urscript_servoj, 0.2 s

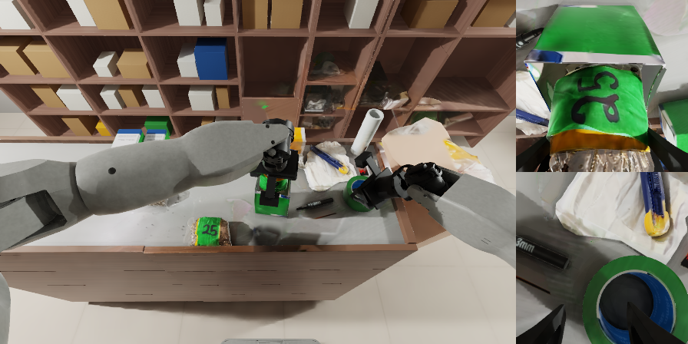R joints -20 -59 43 109 -52 -52 3, 531 -235 81, 39 32 -87, 64 -77 0, 49. L joints 63 37 -83 -108 -46 -26 78, 541 18 167, 31 -4 -95, 14 99 0, 67. Torso joints -57. Base. Camera 158 60 727, 56 0 -83, 0 -100 0
servoj([-0.3407, -1.0282, 0.7537, 1.8943, -0.9055, -0.9090, 0.0595]) # right
rq_move(116) # right
servoj([1.1012, 0.6454, -1.4468, -1.8801, -0.7945, -0.4520, 1.3553]) # left
rq_move(66) # left
set_torso([-0.057])
set_base([0.000, 0.000, 0.0000])

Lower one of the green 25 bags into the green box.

rq_move(112) # right
servoj([1.0877, 0.6355, -1.4585, -1.8533, -0.8060, -0.4604, 1.3393]) # left
rq_move(181) # left
set_base([0.000, 0.000, 0.0001])
